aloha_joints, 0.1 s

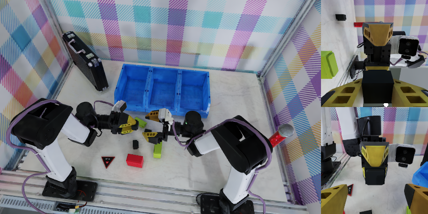R joints 36 105 31 74 -53 0, 237 33 163, 1 100 0, 100 -1 1, 71. L joints -12 101 20 86 78 -94, 236 85 159, 0 -100 1, 1 1 100, 31. Camera -128 -44 833, 57 4 -82, 10 -99 2
[-0.211, 1.766, 0.349, 1.493, 1.358, -1.647, 0.33, 0.632, 1.827, 0.545, 1.288, -0.927, -0.003, 0.76]

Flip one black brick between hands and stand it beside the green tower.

[-0.211, 1.766, 0.349, 1.488, 1.358, -1.644, 0.25, 0.633, 1.829, 0.542, 1.280, -0.920, -0.001, 0.76]
